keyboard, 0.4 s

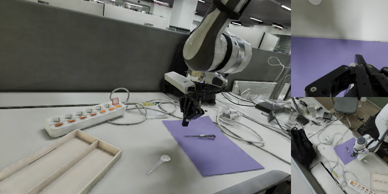R 202 288 556, 0 100 1, -33 -1 94, 1. Camera 366, 6 36 93, 98 -18 0

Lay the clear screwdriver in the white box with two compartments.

> d38 w12 e1 z35
